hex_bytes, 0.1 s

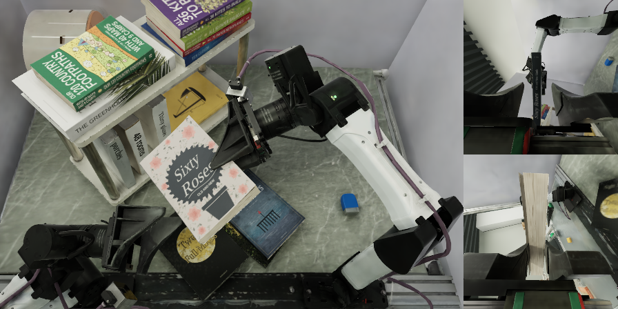R 1 572 325, -89 36 -28, 35 93 11, 25. L -89 618 235, 94 -32 -10, 33 94 11, 61. Camera 957, 3 86 52, 100 -4 0

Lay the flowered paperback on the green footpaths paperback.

800800800800800800D717DD7C484383781183A497
